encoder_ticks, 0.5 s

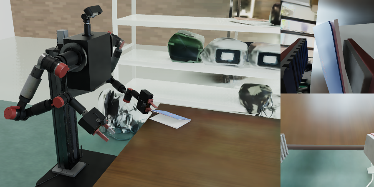R joints 66 -70 -71 -136 28 64 1, 310 -389 101, 78 3 -63, 3 -100 -1, 70. L joints -62 -86 126 -106 84 1 8, 395 106 58, 80 -58 -16, -24 -6 -97, 30. Camera 948 -1675 849, -32 88 -34, 94 34 0
2802,1251,1239,497,2368,2780,2061,70,1337,1072,3484,846,3000,2056,2141,30

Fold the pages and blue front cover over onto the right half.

2802,1251,1239,497,2368,2780,2061,70,1028,1466,3910,634,2412,2492,2362,46
